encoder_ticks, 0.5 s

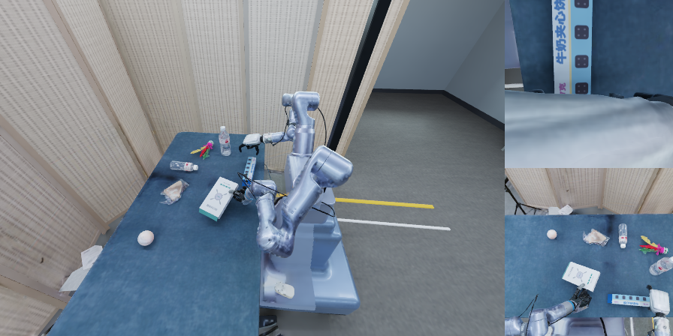R joints 5 -83 3 -122 -59 90 -57, 273 -320 103, 11 22 -97, 99 -4 11, 90, tips -23 79 124, -34 157 126, -33 76 79, -49 76 68, -62 75 55. L joints -34 -106 -42 -115 -31 52 -59, 328 14 102, 97 -20 -12, -16 -24 -96, 22, tips 4 98 109, 24 119 138, 30 74 94, 41 75 75, 56 74 64. Camera 164 631 852, 7 -73 -68, -100 -9 0
2102,1100,2087,656,1381,3076,1401,90,-23,79,124,-34,157,126,-33,76,79,-49,76,68,-62,75,55,1658,838,1569,743,1692,2640,1376,22,4,98,109,24,119,138,30,74,94,41,75,75,56,74,64

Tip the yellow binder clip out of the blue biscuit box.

2125,994,2100,647,1466,3122,1289,88,-23,78,124,-34,158,126,-33,76,79,-49,76,68,-62,75,55,1704,843,1537,790,1679,2602,1352,14,4,98,109,24,120,138,30,74,94,41,75,75,56,74,64
